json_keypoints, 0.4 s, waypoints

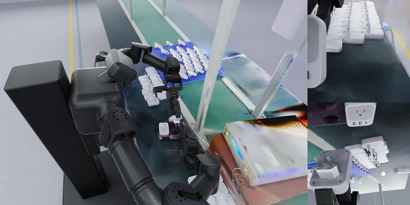R 357 -110 170, 16 94 -29, 16 26 95, 40. L 343 -32 173, -11 -85 -52, -2 53 -85, 82. Camera 22 -679 1002, 20 69 -70, 96 -28 0
{"right": {"points": [337.7, -223.5, 204.8, 352.0, -117.9, 142.0, 361.7, -102.3, 198.8]}, "left": {"points": [355.8, 69.5, 235.4, 341.3, -5.2, 129.5, 343.8, -58.9, 216.1]}}

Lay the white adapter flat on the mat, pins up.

{"right": {"points": [323.8, -233.6, 219.3, 339.3, -120.8, 171.1, 349.6, -113.1, 229.7]}, "left": {"points": [346.5, 75.0, 224.1, 330.2, -28.1, 149.7, 339.7, -52.4, 235.9]}}
